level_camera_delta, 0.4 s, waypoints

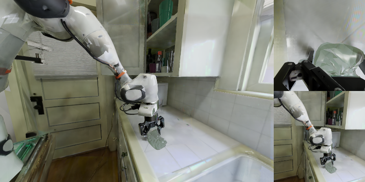R 91 338 423, 13 99 5, 93 -14 33, 76. Camera 353, 0 19 98, 100 -1 0

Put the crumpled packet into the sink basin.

R519456438500498500460
